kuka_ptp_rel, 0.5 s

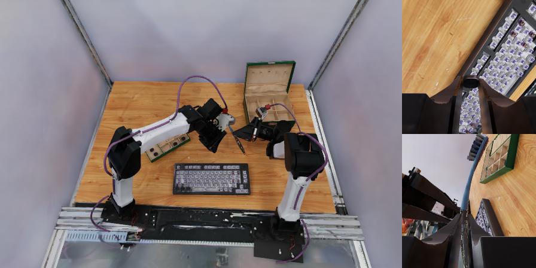R joints 3 119 47 78 -74 78, 361 -115 133, 23 97 3, 31 -4 -95, 9. L joints -44 110 94 -49 16 -1, 281 -27 121, 9 -48 -87, -74 -62 26, 19. Camera -146 -47 954, 50 9 -86, 13 -99 -3

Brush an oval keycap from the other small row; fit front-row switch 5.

R: PTP_REL {A1 0.00, A2 0.07, A3 -0.04, A4 0.08, A5 0.00, A6 0.02}
R: GRIP(0.0)
L: PTP_REL {A1 -8.83, A2 -1.12, A3 -5.12, A4 2.22, A5 -4.43, A6 5.23}
L: GRIP(0.0)
